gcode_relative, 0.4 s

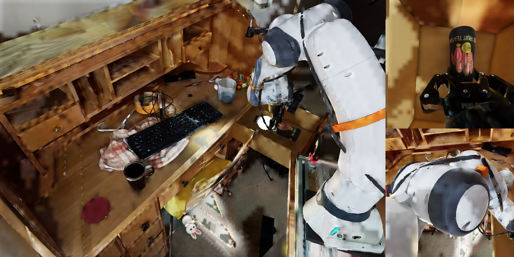R 158 -500 -96, -26 4 -97, 26 97 -2, 67. Camera 297 453 750, 22 -68 -70, -95 -32 0

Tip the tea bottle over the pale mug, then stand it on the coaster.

G91 G1 X6.1 Y13.1 Z68.2 A-3.1 B0.8 C0.3 S27.0
